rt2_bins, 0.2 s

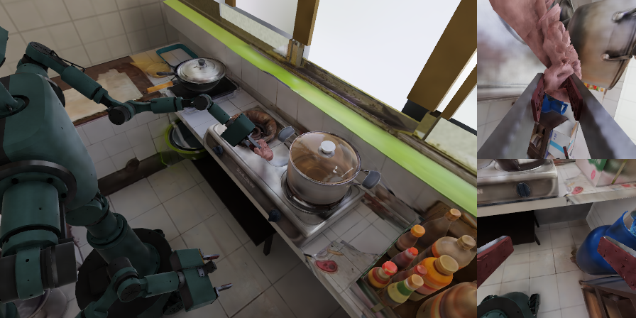R 329 -425 145, 79 -1 -61, -3 -100 -3, 86. L 658 -62 188, 47 -69 -56, 32 -46 83, 20. Camera 252 -697 963, 30 59 -75, 89 -46 -1

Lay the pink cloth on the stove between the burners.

0 128 128 128 128 128 128 0 127 131 105 132 131 128 255
